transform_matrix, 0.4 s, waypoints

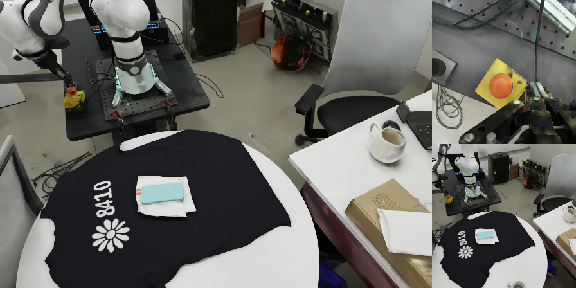R 33 -253 147, -11 32 -94, 92 39 2, 0. Camera 1165 -41 883, -63 22 -74, 34 94 -1
matrix: -0.370 0.922 -0.114 0.033 0.867 0.387 0.315 -0.253 0.335 0.018 -0.942 0.147; gripper: 0.000

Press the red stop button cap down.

matrix: -0.395 0.908 -0.142 0.026 0.853 0.420 0.311 -0.258 0.341 0.002 -0.940 0.150
